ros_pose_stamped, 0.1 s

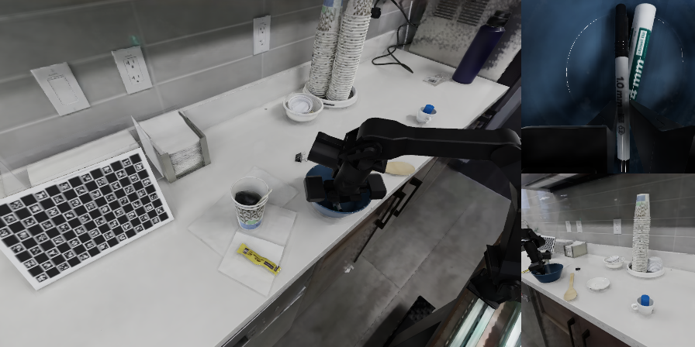R 368 160 41, 16 -13 -98, -58 -82 1, 8. Camera 177 579 575, 53 -44 -73, -62 -78 2
pose: {position: {x: 0.3679, y: 0.1596, z: 0.0409}, orientation: {x: 0.948, y: -0.301, z: 0.099, w: 0.038}}
gripper: {position: 0.0083}

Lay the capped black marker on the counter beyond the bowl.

pose: {position: {x: 0.3679, y: 0.1596, z: 0.0407}, orientation: {x: 0.948, y: -0.301, z: 0.098, w: 0.038}}
gripper: {position: 0.0000}
